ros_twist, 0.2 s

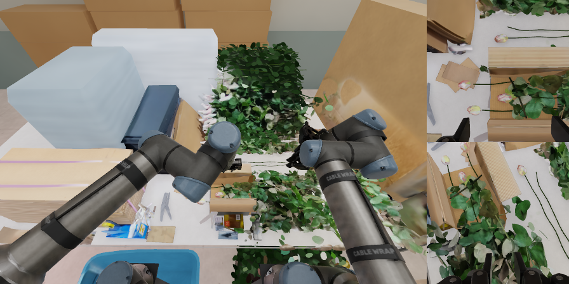R 386 -341 348, 16 44 -89, 94 -34 0, 27. L 332 -45 374, 34 1 -94, 1 -100 0, 87. Camera -54 -23 947, 68 1 -73, 1 -100 0

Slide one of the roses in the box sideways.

right_twist: {linear: {x: 0.002, y: 0.008, z: -0.015}, angular: {x: 0.00, y: 0.01, z: 0.27}}
right_gripper: {position: 0.026}
left_twist: {linear: {x: 0.000, y: 0.000, z: 0.000}, angular: {x: 0.00, y: 0.00, z: 0.00}}
left_gripper: {position: 0.088}
